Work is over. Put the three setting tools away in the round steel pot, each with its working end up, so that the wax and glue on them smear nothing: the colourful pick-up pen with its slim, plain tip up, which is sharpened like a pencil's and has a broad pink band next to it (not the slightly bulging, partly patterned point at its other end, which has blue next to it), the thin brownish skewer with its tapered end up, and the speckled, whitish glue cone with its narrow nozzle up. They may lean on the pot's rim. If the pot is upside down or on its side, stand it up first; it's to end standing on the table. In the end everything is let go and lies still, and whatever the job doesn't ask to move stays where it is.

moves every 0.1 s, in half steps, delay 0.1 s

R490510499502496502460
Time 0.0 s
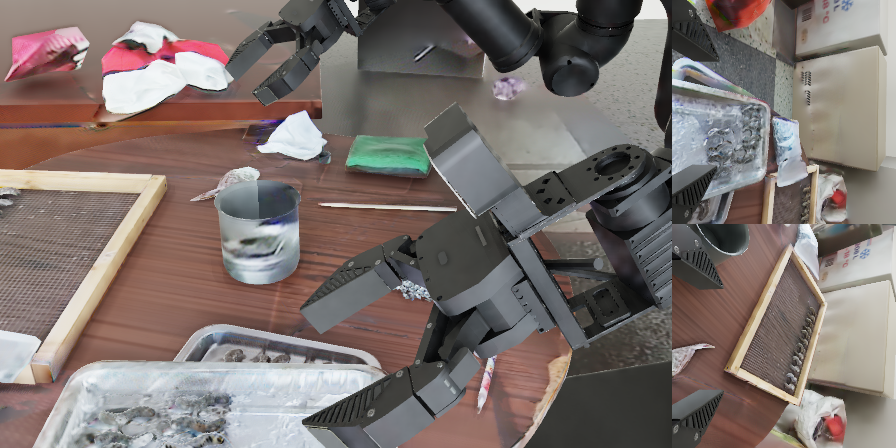C531 R463590478427559464455499589108e583581497 L491591336418557495494500600108e614587351

R480520495504492506460
R472536494509480511460
R466544494515470515460
R468548500521464517462e504476562
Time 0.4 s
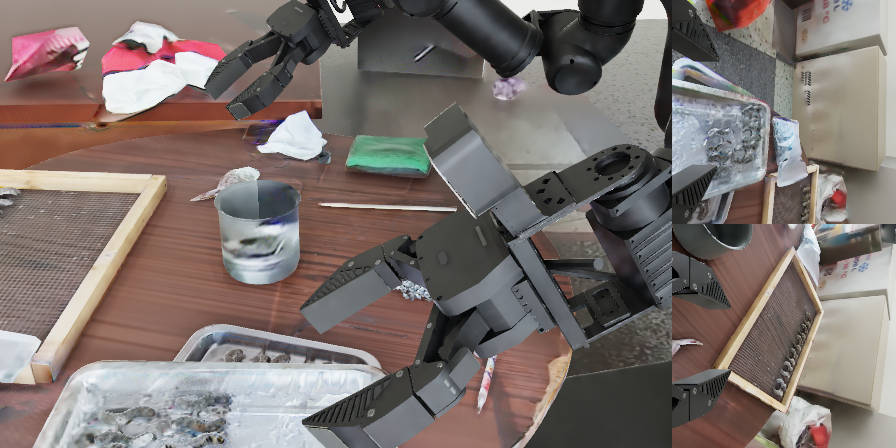C531 R458591477427555460448493585072e585580498 L491591336418557495494500600108e614587351

R468542500523460521472e492472567
R472540504525460520484
R476536501525460520494
R476528503527460522500
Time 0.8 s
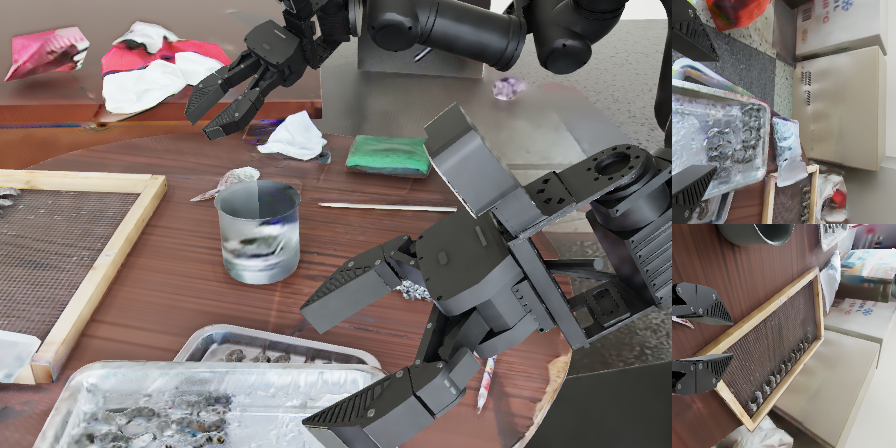C531 R450599476432551447428468562035e583575511 L491591336418557495494500600108e614587351

R478524505529460522500
R480520503531460522500
R482518503531460522500
R484516503531460520500
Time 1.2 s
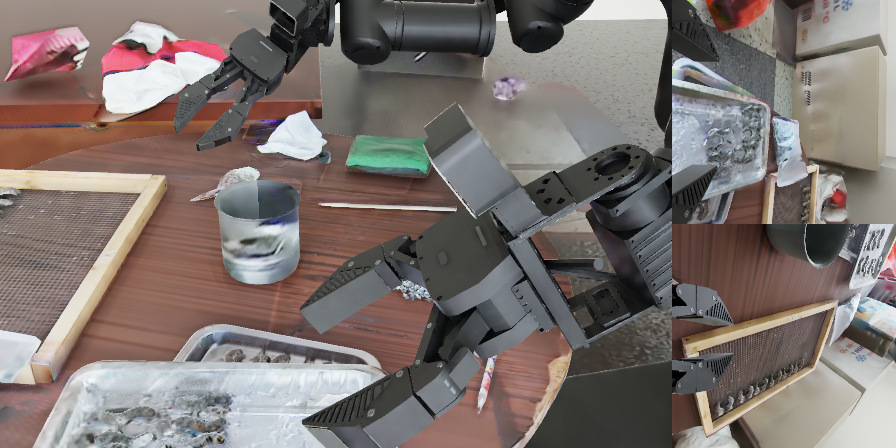C531 R447603476439551440422447534034e575569518 L491591336418557495494500600108e614587351

R484516505533462520500
R486512505535462520500
R488510503535462518500
R488506503535462518500
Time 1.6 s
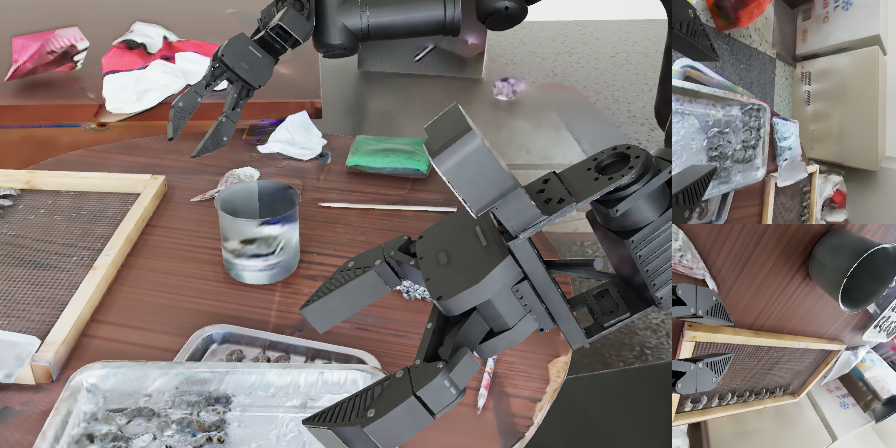C531 R445606475449558436427432496034e561561522 L491591336418557495494500600108e614587351

R488506503535462516500
R490506505535462514500
R490502503535462514500
R492500502537462512500
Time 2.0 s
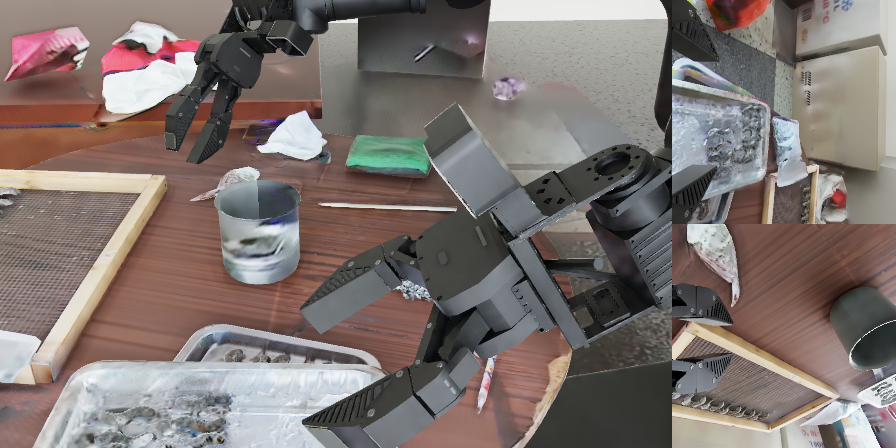C531 R444609475462571440444431454034e545551520 L491591336418557495494500600108e614587351

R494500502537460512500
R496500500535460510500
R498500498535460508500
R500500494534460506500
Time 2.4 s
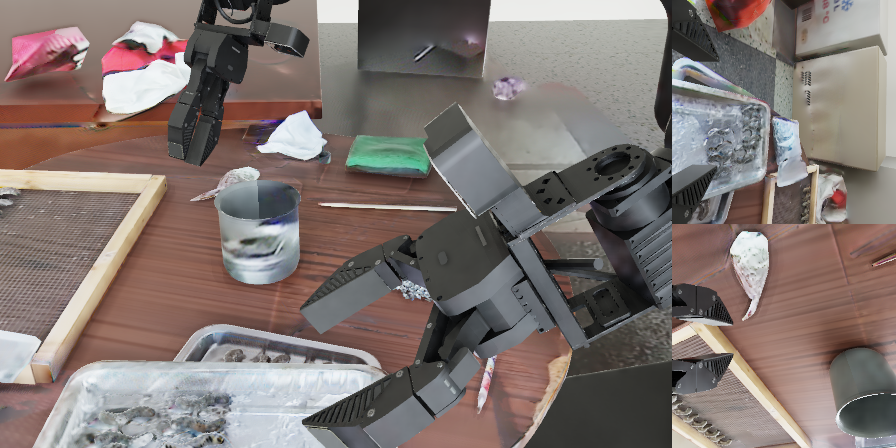C531 R445612476472583452467445424034e532541515 L491591336418557495494500600108e614587351

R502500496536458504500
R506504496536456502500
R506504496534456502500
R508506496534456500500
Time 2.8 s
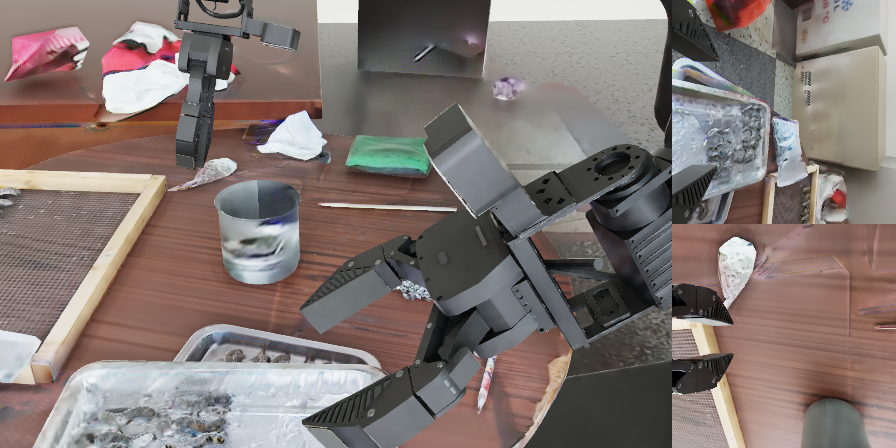C531 R446614476482592466491464407034e523531507 L491591336418557495494500600108e614587351

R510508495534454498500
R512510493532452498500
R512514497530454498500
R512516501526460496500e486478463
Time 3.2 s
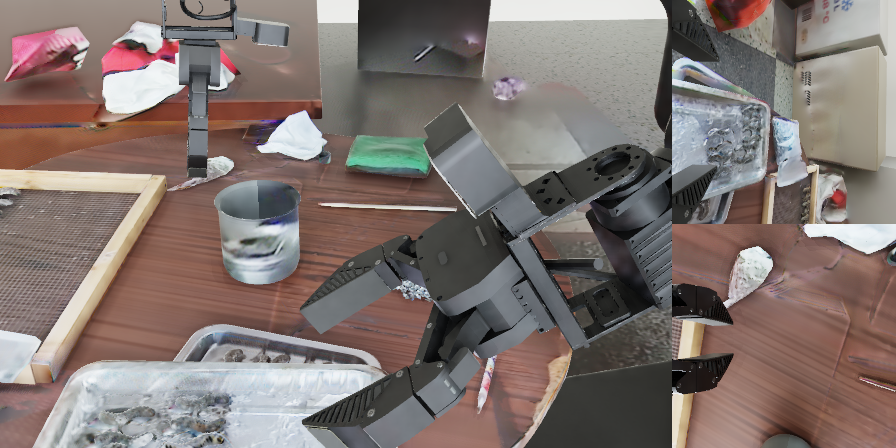C531 R449617476492599485526488404034e517524495 L491591336418557495494500600108e614587351

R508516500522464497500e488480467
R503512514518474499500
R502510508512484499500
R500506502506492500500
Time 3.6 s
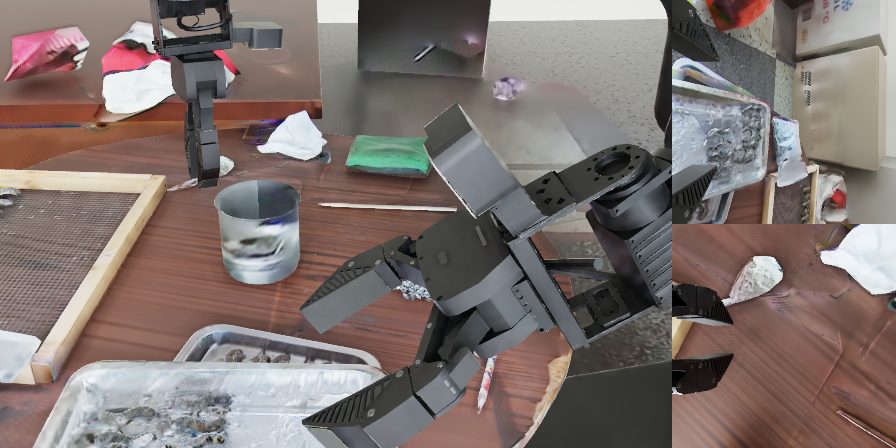C531 R451620476496600497546499411034e515522490 L491591336418557495494500600108e614587351

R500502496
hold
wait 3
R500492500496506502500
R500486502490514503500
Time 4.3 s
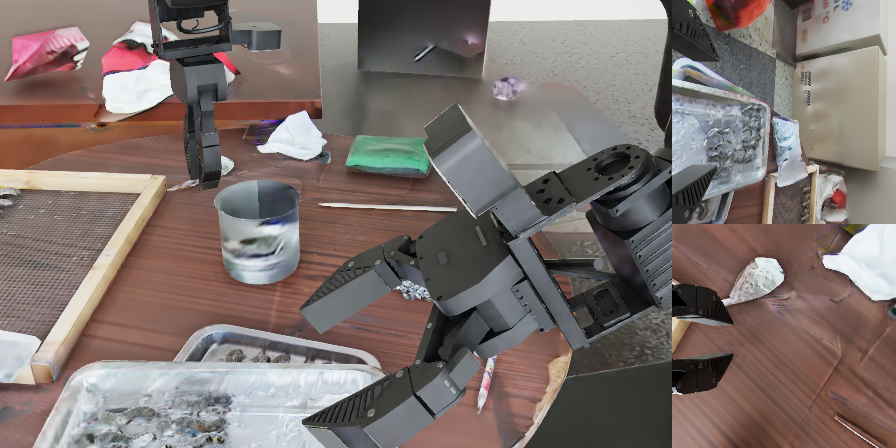C531 R451620476496600498548500412034e515522489 L491591336418557495494500600108e614587351

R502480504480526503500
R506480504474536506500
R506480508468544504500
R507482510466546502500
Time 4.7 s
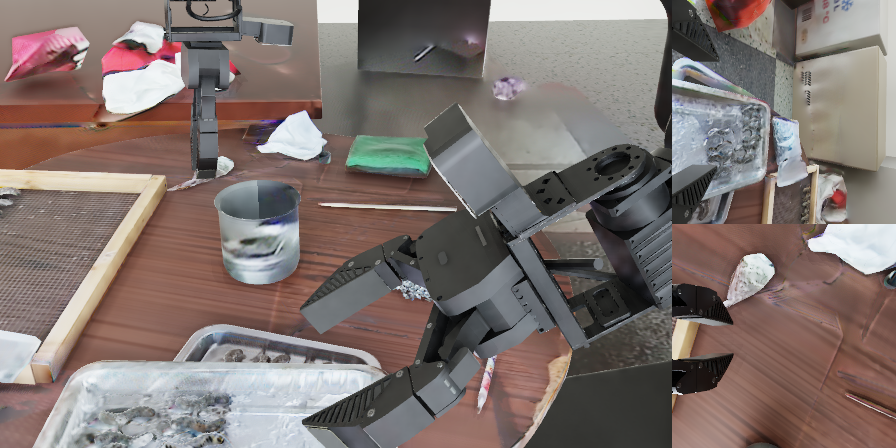C531 R451616476491599486529489405034e519523501 L491591336418557495494500600108e614587351

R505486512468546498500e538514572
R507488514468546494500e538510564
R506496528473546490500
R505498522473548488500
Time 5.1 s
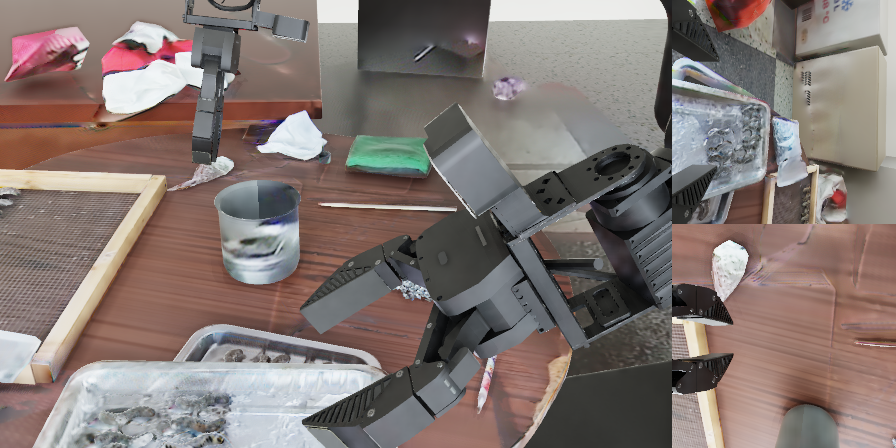C531 R452612477485593467497466406034e526527514 L491591336418557495494500600108e614587351

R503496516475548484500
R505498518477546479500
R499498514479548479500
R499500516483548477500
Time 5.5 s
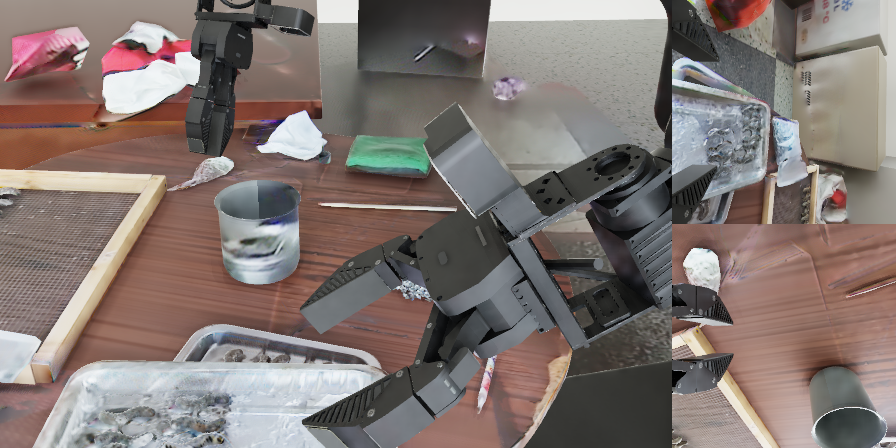C531 R451610479482588456461452421034e532531521 L491591336418557495494500600108e614587351

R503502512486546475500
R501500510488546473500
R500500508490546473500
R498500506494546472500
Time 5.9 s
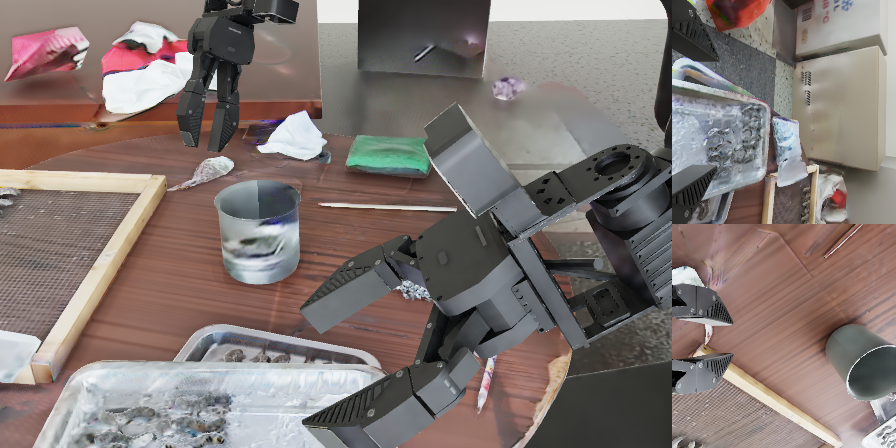C531 R450609482482586453428456446034e539533527 L491591336418557495494500600108e614587351

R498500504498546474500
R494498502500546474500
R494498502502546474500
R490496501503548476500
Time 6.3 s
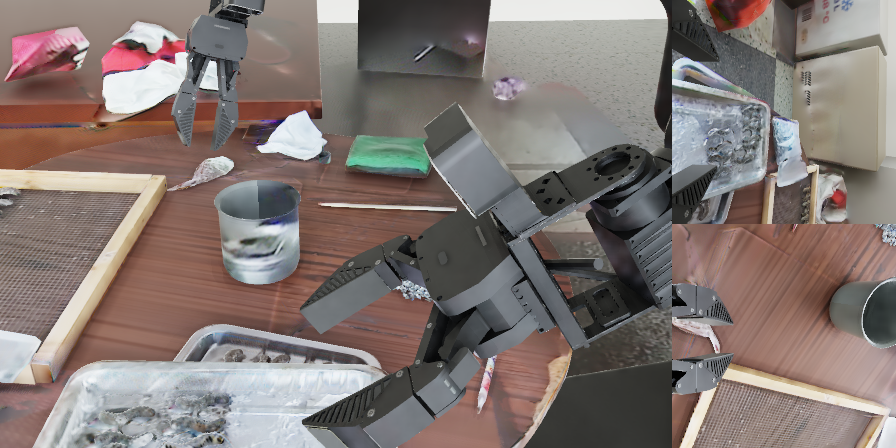C531 R449610484484590459407473477034e542532531 L491591336418557495494500600108e614587351

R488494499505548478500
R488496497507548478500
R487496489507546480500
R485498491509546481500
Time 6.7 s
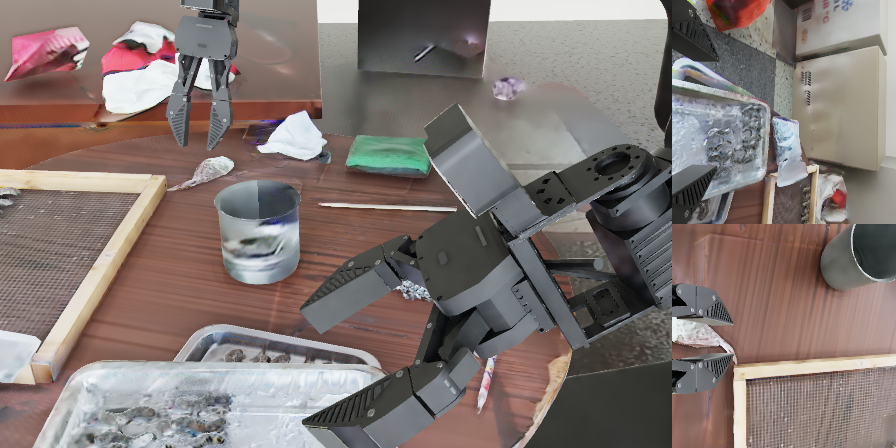C531 R447610486487594469401490512034e540532528 L491591336418557495494500600108e614587351

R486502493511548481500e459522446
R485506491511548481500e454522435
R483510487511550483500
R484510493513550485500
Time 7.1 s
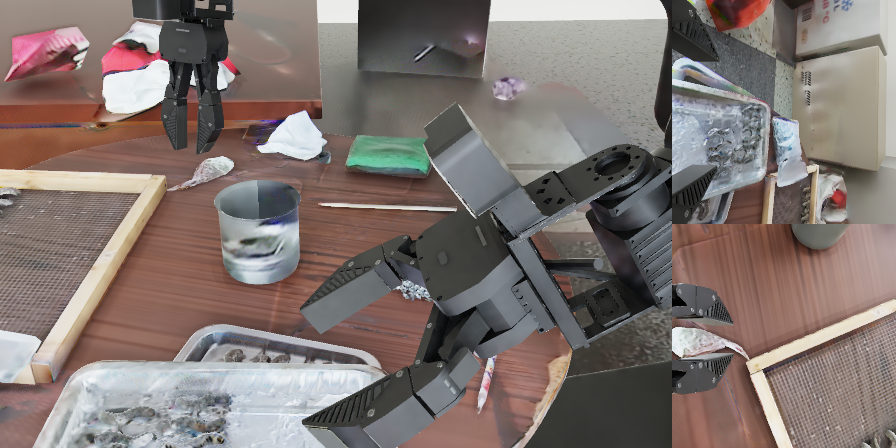C531 R445612486492598482411501546034e531535517 L491591336418557495494500600108e614587351

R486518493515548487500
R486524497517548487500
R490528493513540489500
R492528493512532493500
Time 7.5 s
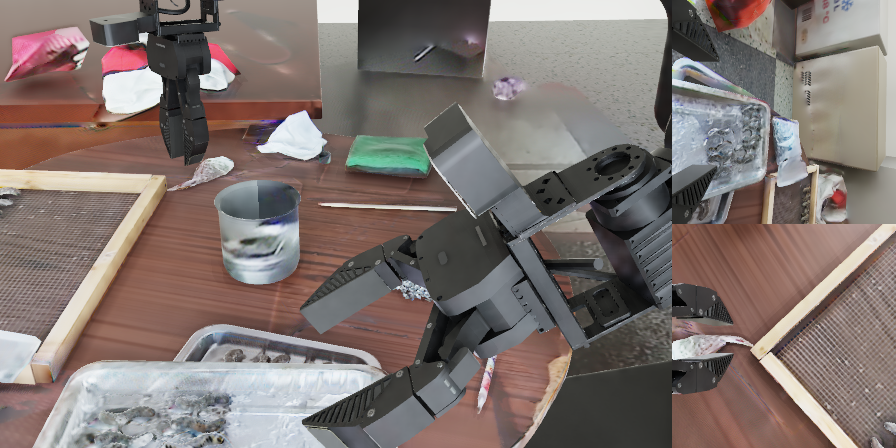C531 R443616486497600495433502574034e522535499 L491591336418557495494500600108e614587351

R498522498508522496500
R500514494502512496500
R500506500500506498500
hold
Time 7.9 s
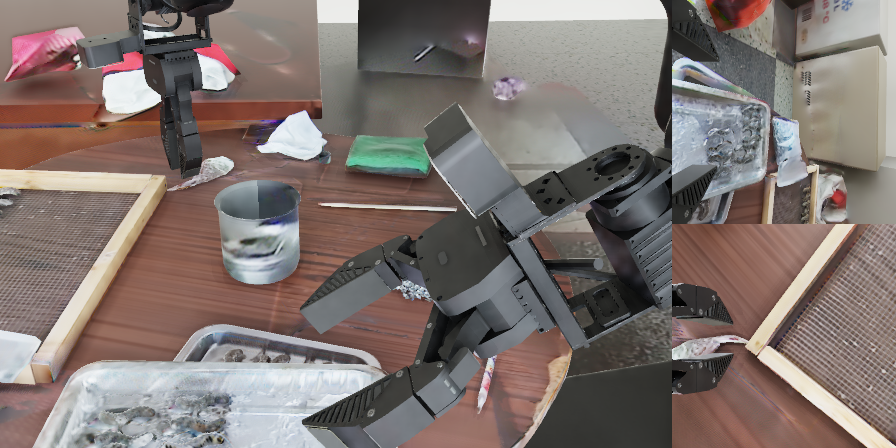C531 R442620486500600500443500582034e518534486 L491591336418557495494500600108e614587351

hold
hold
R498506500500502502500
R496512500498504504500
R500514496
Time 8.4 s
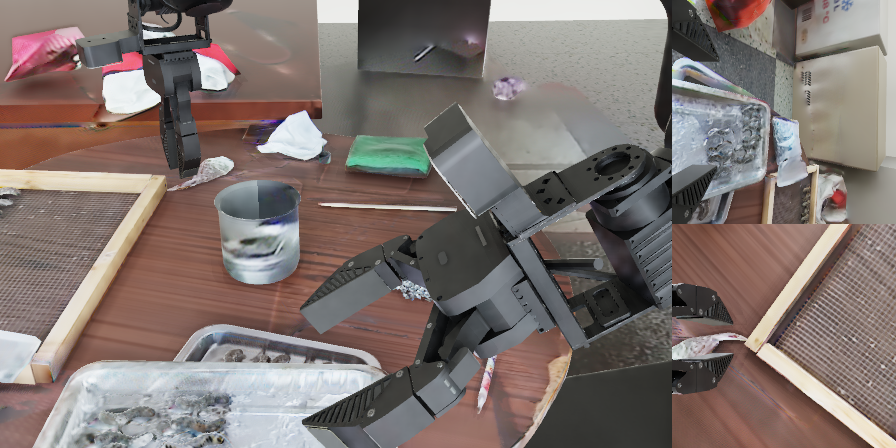C531 R442621486499600500444499583034e518535486 L491591336418557495494500600108e614587351

R500514496
R498516498498502502500
R498514498
R502514498
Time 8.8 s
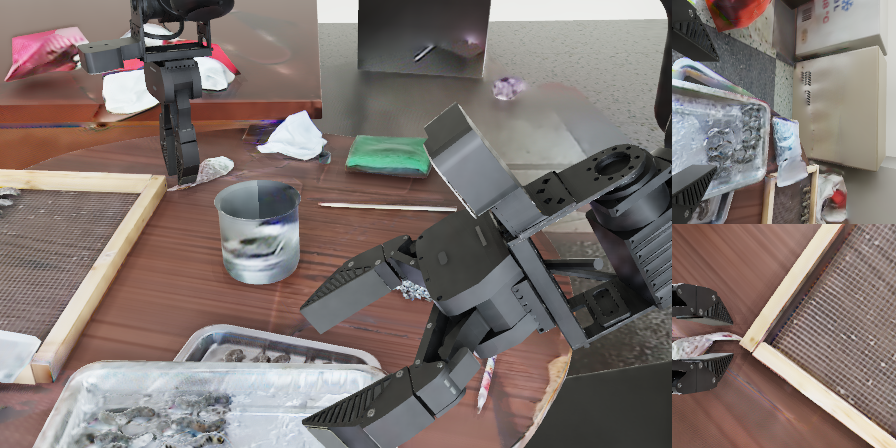C531 R441623486497600499445499584034e518536486 L491591336418557495494500600108e614587351

R502512498
R502510498
R502508498
R502506500
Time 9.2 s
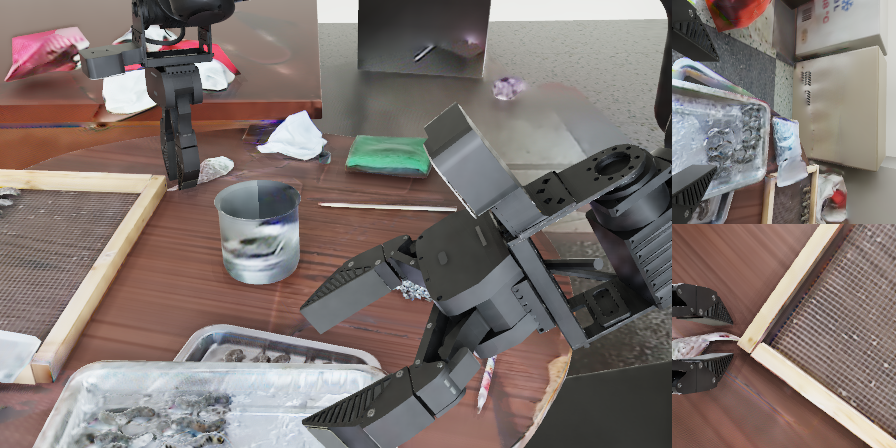C531 R441625486497600499446499584034e518536485 L491591336418557495494500600108e614587351

R502508498
R502508498
R502508498
R502506500
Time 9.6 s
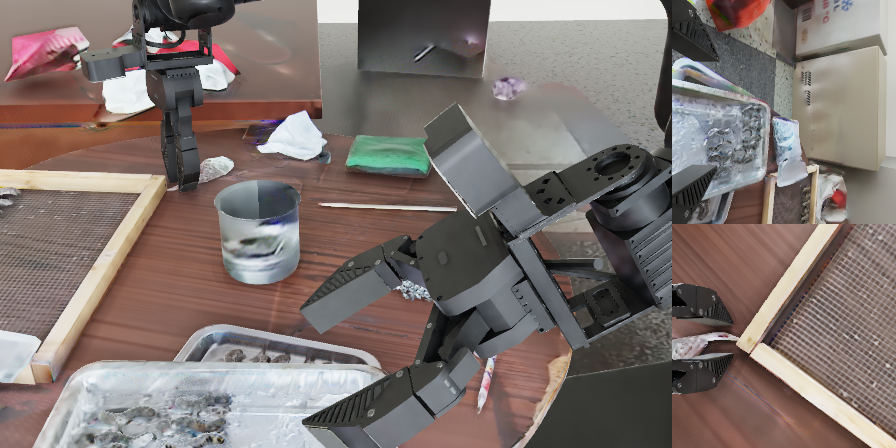C531 R441626486497600499446499584034e518536484 L491591336418557495494500600108e614587351

R502506500
R502506500
R500500500
hold
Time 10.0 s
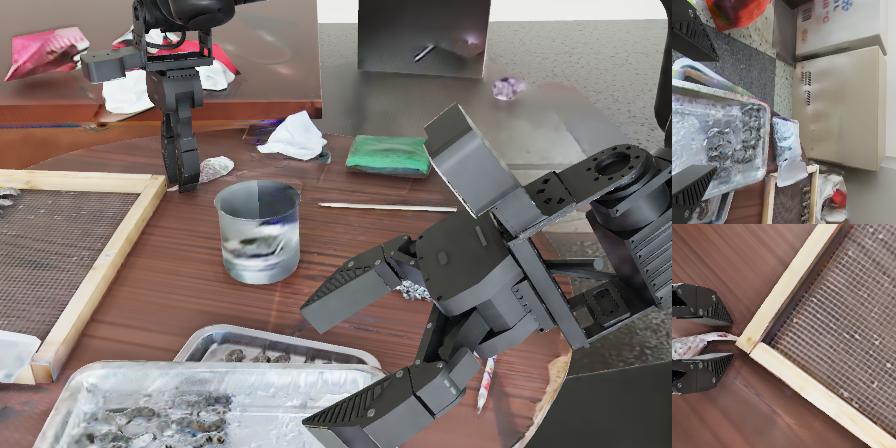C531 R441626486497600499446500584034e518536484 L491591336418557495494500600108e614587351

hold
hold
hold
R500500500500500500466
R500500500500500500466
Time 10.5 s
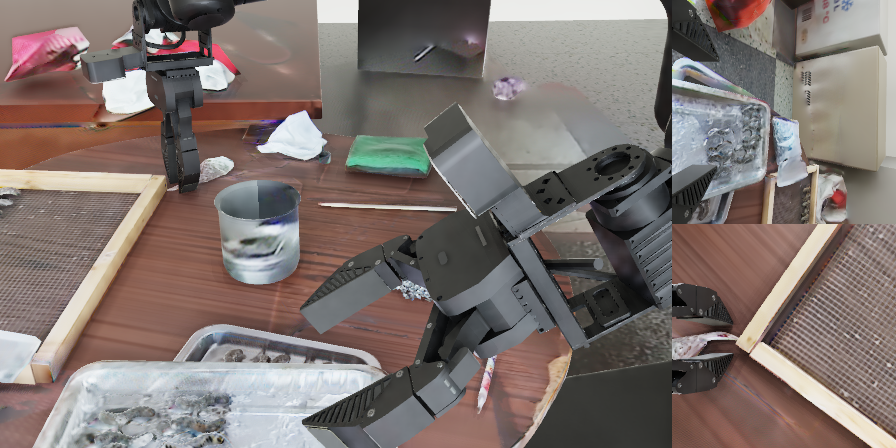C531 R441626486497600498446500584030e518536484 L491591336418557495494500600108e614587351

R500500502500500500475
R502502502500500500490
R502502502500500500490
R500502502500500500490
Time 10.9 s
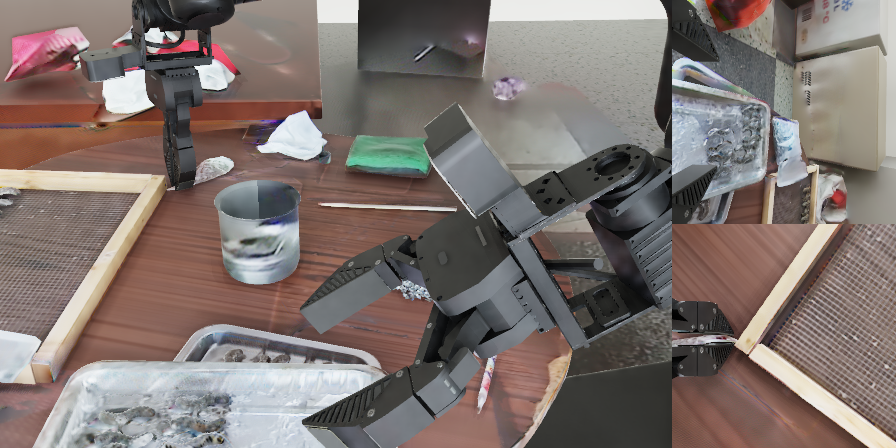C531 R441626485497600498445500584010e518536484 L491591336418557495494500600108e614587351

R504488498494496498490
R508472494488492497490
R517446477478484495491
R527430456467476492491
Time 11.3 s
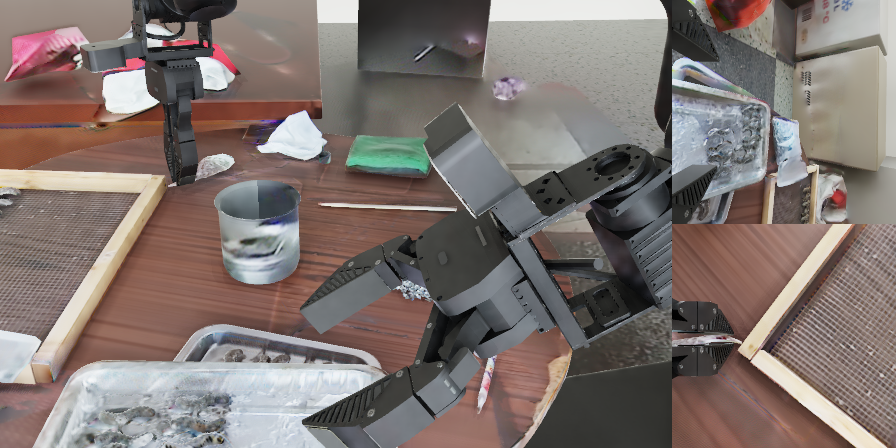C531 R443622483500600490442508581010e519536489 L491591336418557495494500600108e614587351

R535424444464476494491
R538422434462476494491
R541424423458478497491
R543428421458482499491
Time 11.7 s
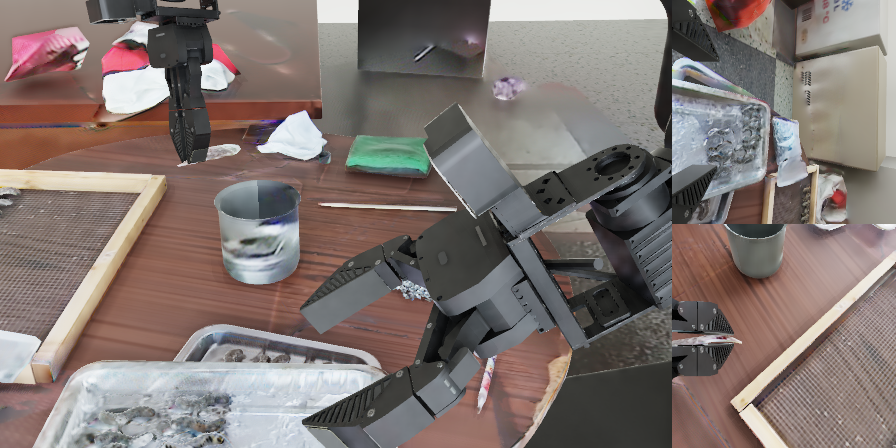C531 R450609472508594468431529567010e522534502 L491591336418557495494500600108e614587351

R547432417456486501491
R547434411456488505491
R547436411454490509491
R549440411455492513491
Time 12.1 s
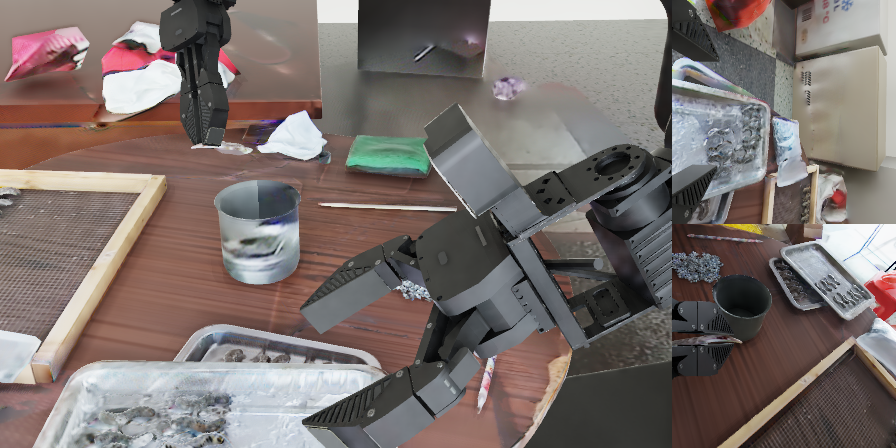C531 R459596454513580441425547546010e527537511 L491591336418557495494500600108e614587351

R551446413455494517491
R551448411455496519491
R551454411455496523491
R549460413456496527491
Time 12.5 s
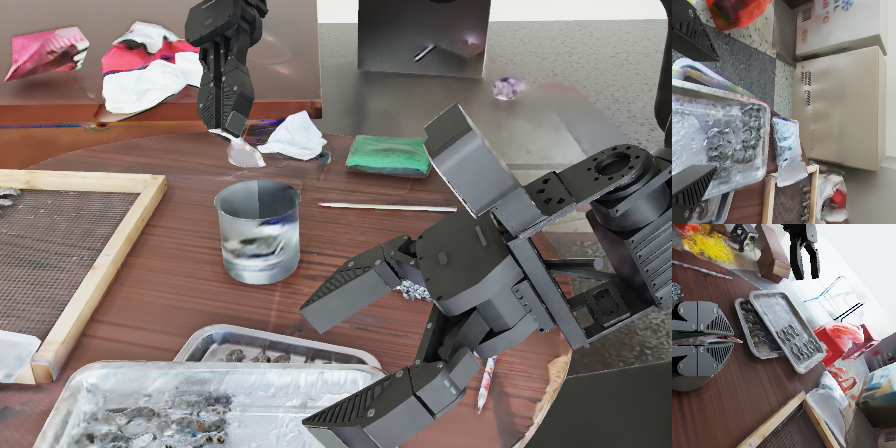C531 R468584434508558419417549527010e538549515 L491591336418557495494500600108e614587351

R542474431463496524491e571578478
R535484448469496520491e561562474
R520490471477498513491
R511500489487498509491
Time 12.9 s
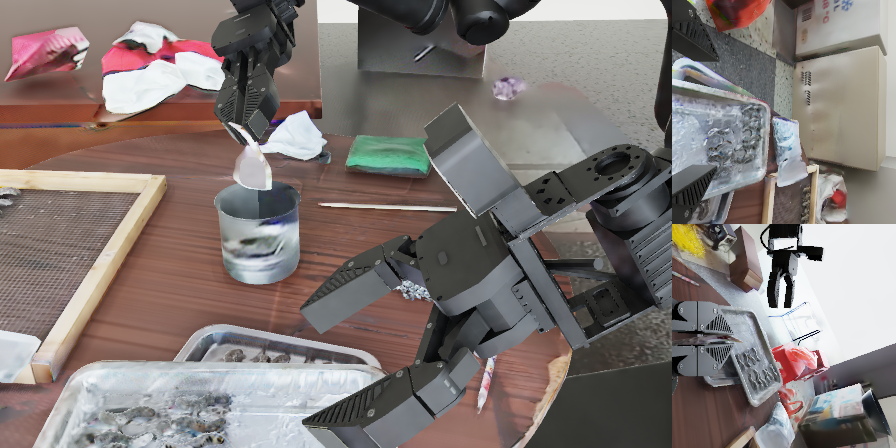C531 R476577419502535406408538512010e552564511 L491591336418557495494500600108e614587351

R502500498494500506491
hold
R498496502
R498494502
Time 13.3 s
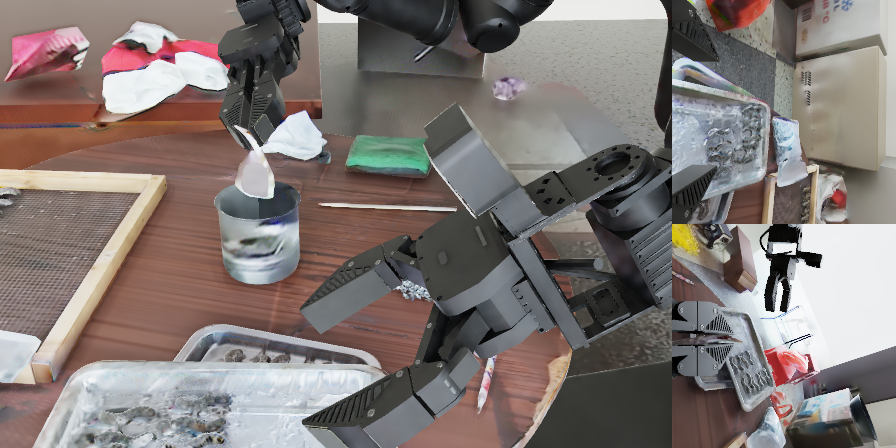C531 R477578417502530405407535509010e555567510 L491591336418557495494500600108e614587351

R500496500
hold
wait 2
R500508502
R500520504
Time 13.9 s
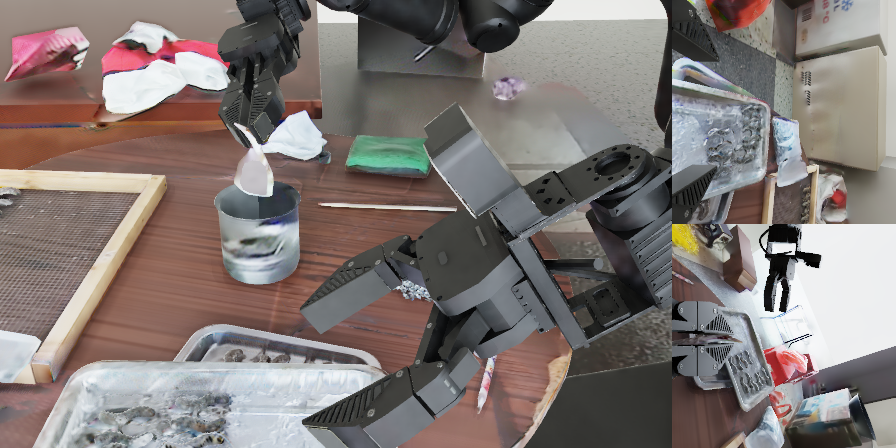C531 R477577417501530404407535509010e555567510 L491591336418557495494500600108e614587351

R500540508
R502556508
R504562508
R504560508
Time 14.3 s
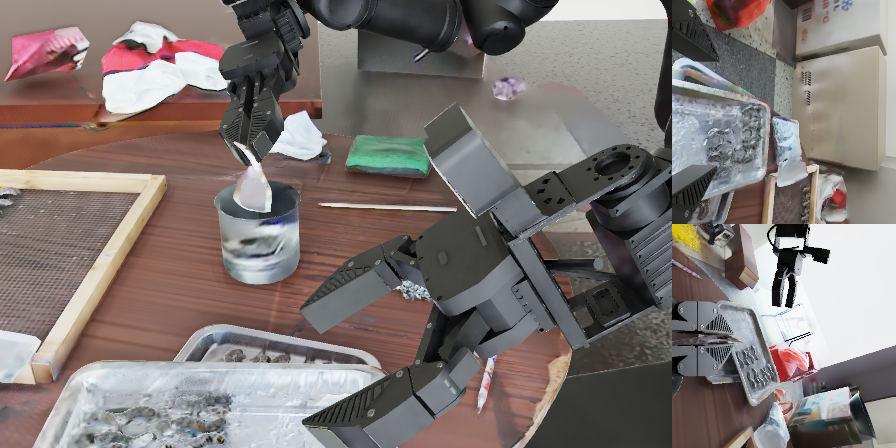C531 R476585419501529404406534510010e557568510 L491591336418557495494500600108e614587351

R502554508
R502548506
R502540504
R504536504
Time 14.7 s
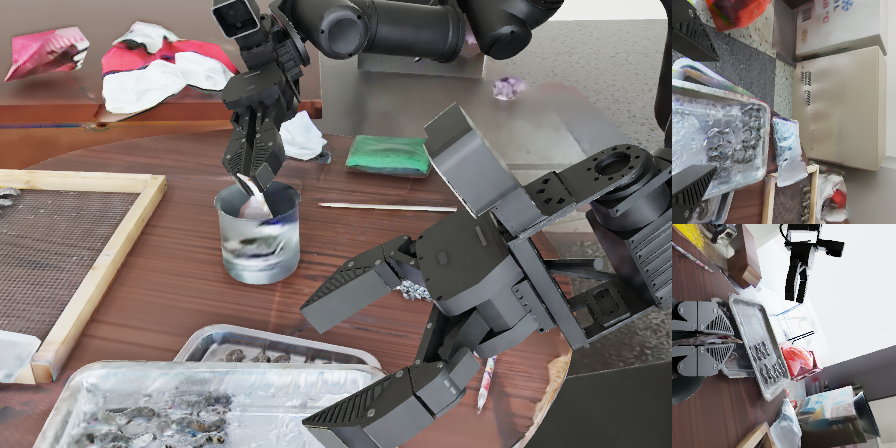C531 R476594421501530404406534510010e559569509 L491591336418557495494500600108e614587351

R504530504
R502526502
R502518502500500498515
R504512500500500498515
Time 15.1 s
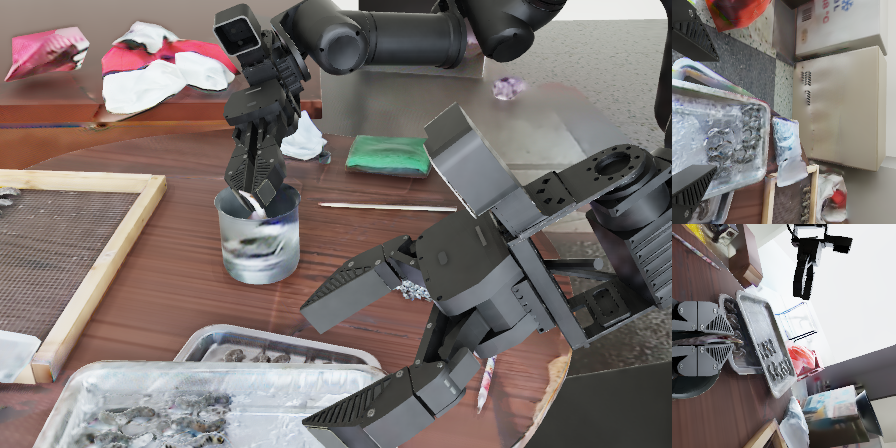C531 R476599422501530404407534510010e560570509 L491591336418557495494500600108e614587351

R504506500500498500512
R502504500500498500505
hold
hold
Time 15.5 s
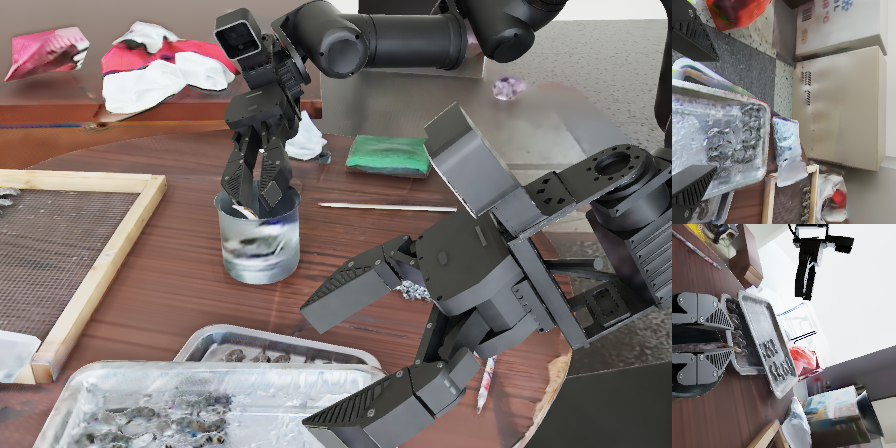C531 R476600422501529404407535509022e560570508 L491591336418557495494500600108e614587351

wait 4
R501492510
R499484518
R496466540
R498452558
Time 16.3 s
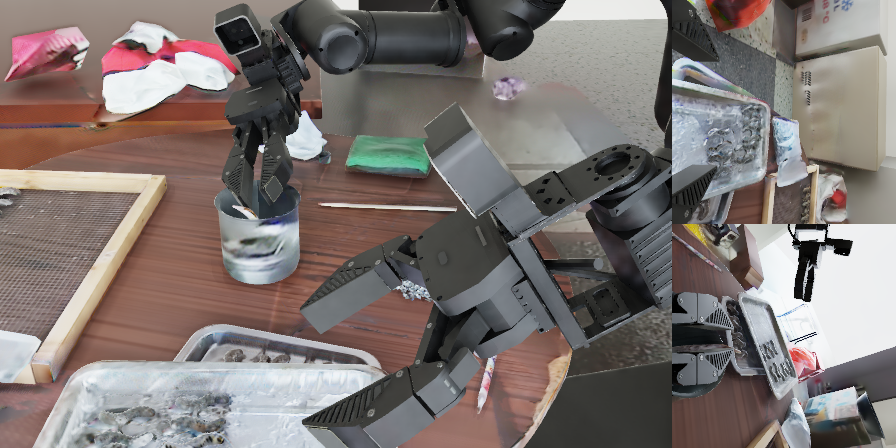C531 R477598424502529404407535509023e559569510 L491591336418557495494500600108e614587351

R504458562509488515500
R513470555520476529500
R523486547524470535511
R531496540524466535511
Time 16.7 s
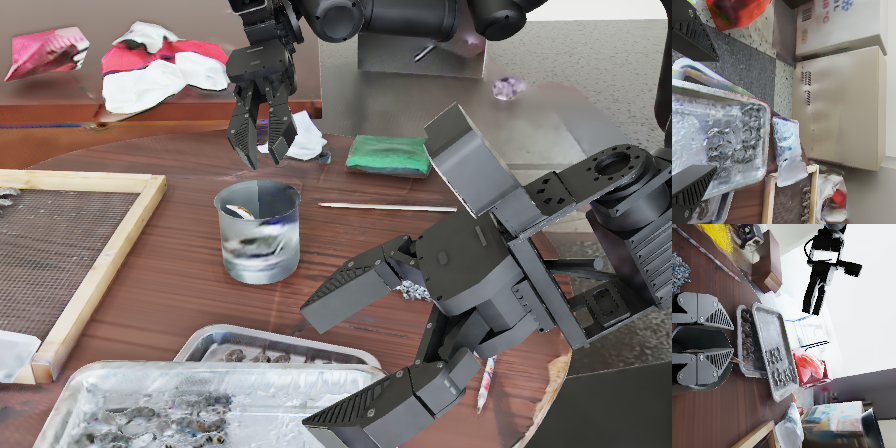C531 R479591436508538408402522500024e559563518 L491591336418557495494500600108e614587351

R536508534526466532508
R536510534528466534500
R536514534528464532500
R536520534528464530500
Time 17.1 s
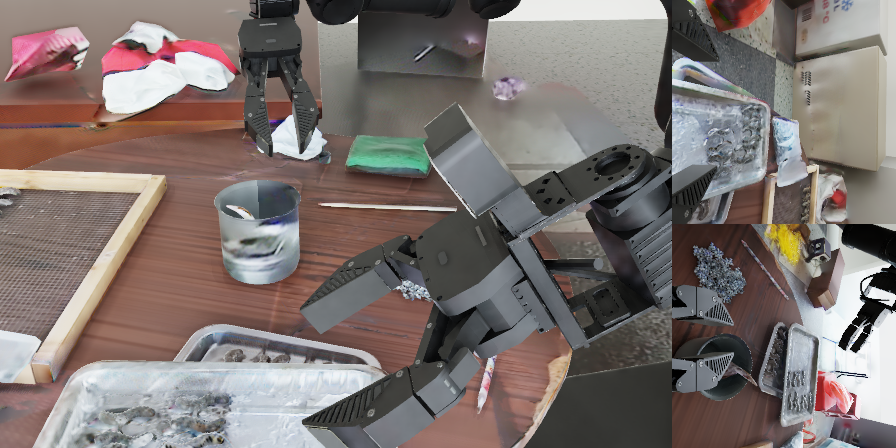C531 R486593443518558421403499477032e558557525 L491591336418557495494500600108e614587351

R534522532526464530500
R534522532526462530500
R534526532528462528500e492454531
R532528532528462526500e490450531
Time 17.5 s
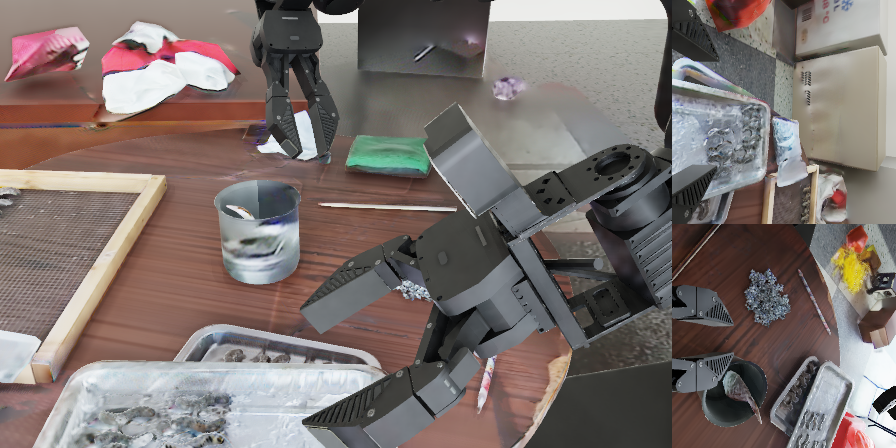C531 R492597449522575437412487454032e557552529 L491591336418557495494500600108e614587351

R530532538528460526500
R530534534526460526500
R528534532526460524500
R526536532525458522500
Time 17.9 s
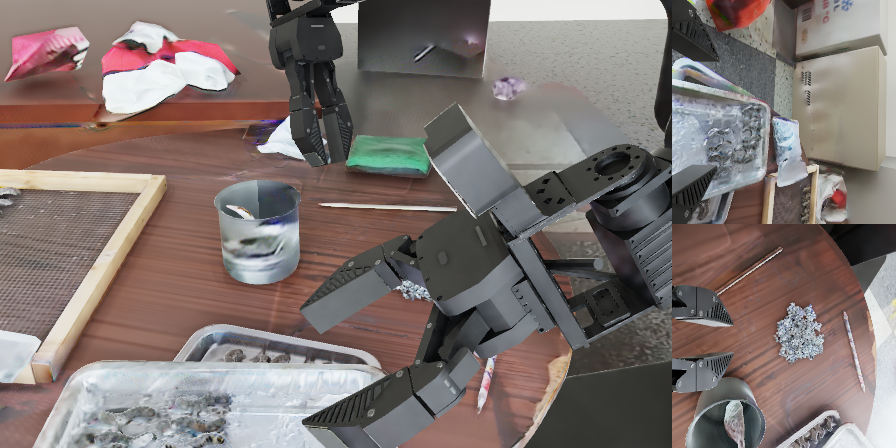C531 R498604458519591462435483426032e556544533 L491591336418557495494500600108e614587351

R522538533525458522500e491474509
R520540533523458523500e491474511
R518540533523456523500
R516542527521456521500
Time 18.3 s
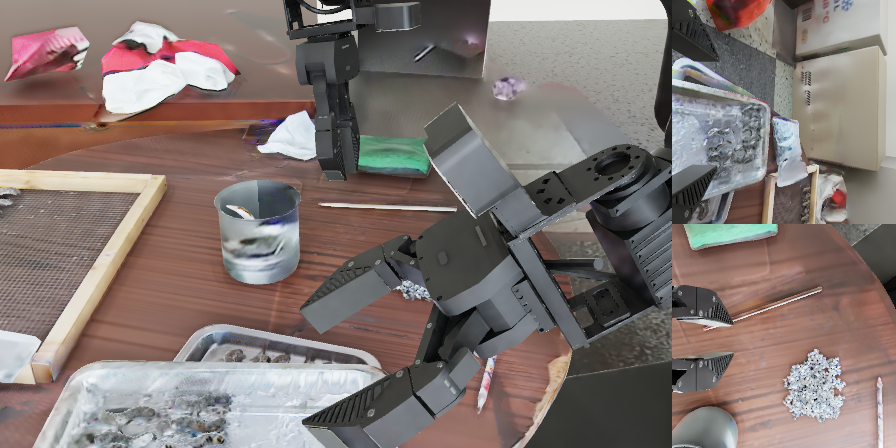C531 R502612464512598482460489409032e554541535 L491591336418557495494500600108e614587351

R511536519515464517500
R509530511511470513500
R506520506509478509500
R506514498504486506500e492494498
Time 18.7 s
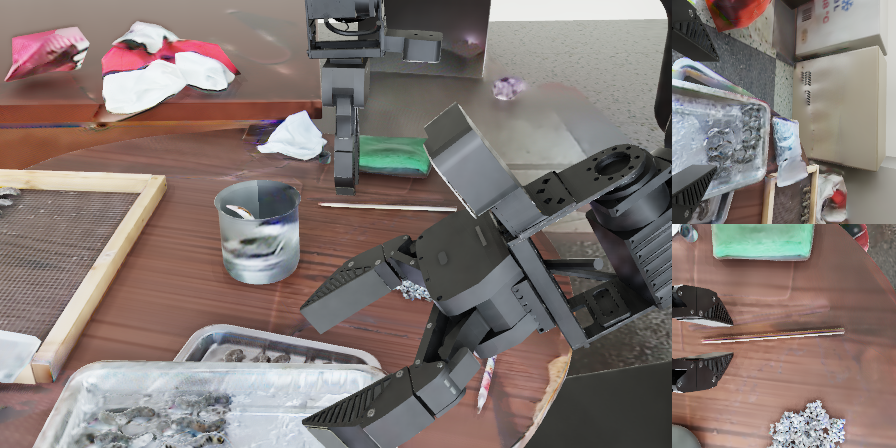C531 R504620470501600498489499401032e554541534 L491591336418557495494500600108e614587351

R502506496502494502500e492492500
hold
hold
hold
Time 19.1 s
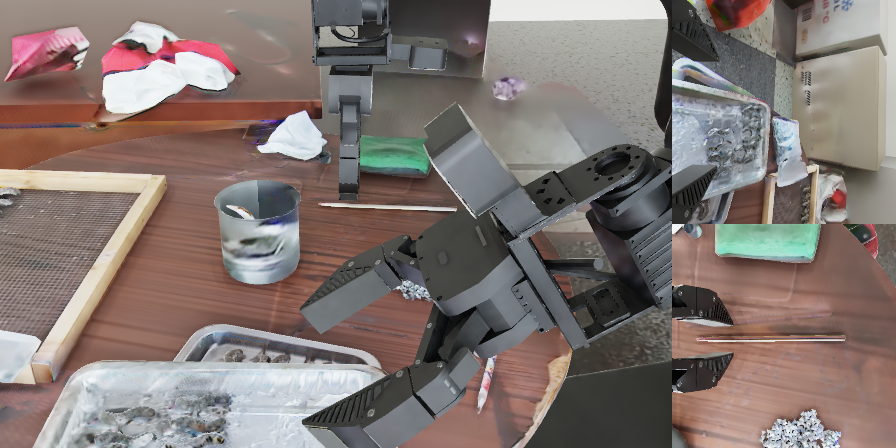C531 R504621470499600500493500400032e553541534 L491591336418557495494500600108e614587351

hold
R500506500
R500512500
R502518500
R504520498
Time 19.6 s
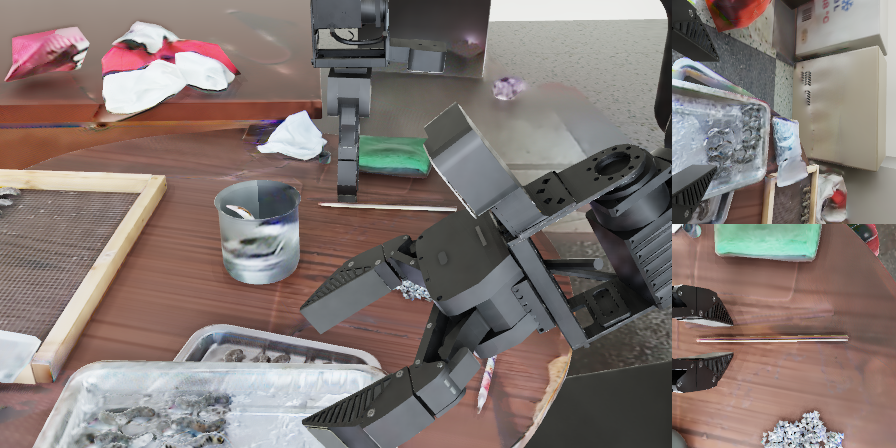C531 R504622470499600500493500400032e553541534 L491591336418557495494500600108e614587351

R504518498
R504514498
R502510500500498498489
R502508500500498498489
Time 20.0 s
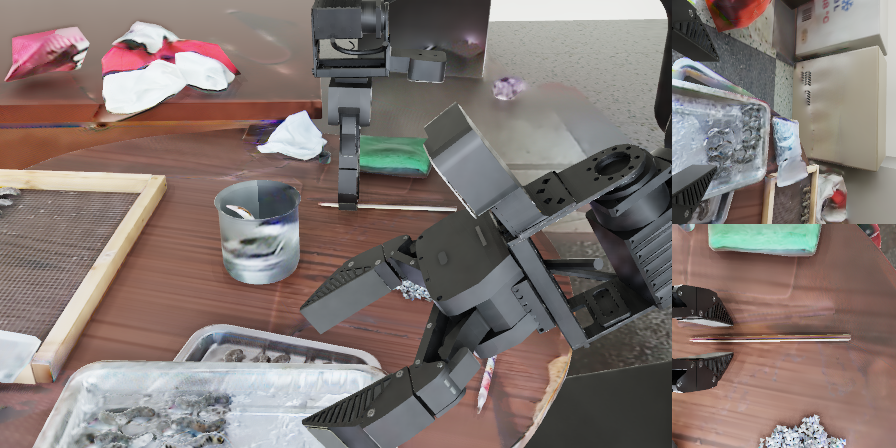C531 R504625470499600500493500400032e553542533 L491591336418557495494500600108e614587351

R500504498498500500469
R500502498498500500475
R502502500500500500485
R502502500500500500495
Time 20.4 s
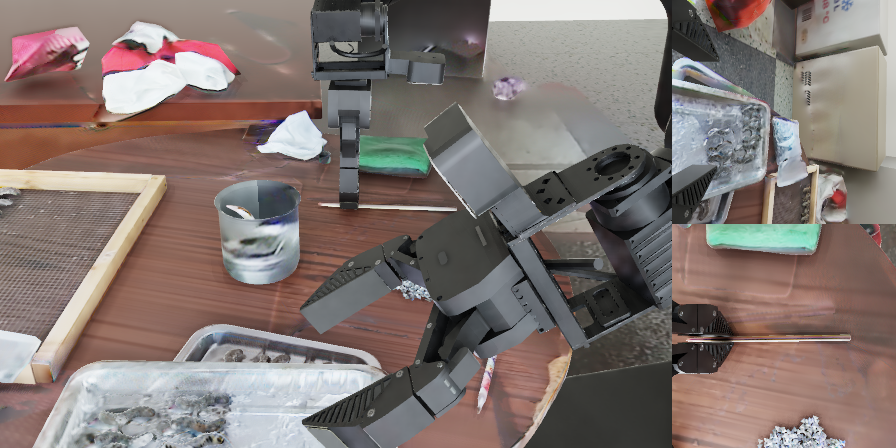C531 R504626469500600500493500400006e553542533 L491591336418557495494500600108e614587351

R500502500500500500495
R500502500500500500495
R498484496498498502495
R494468494498498504495
R473438478495496510495
R453416459489492517495
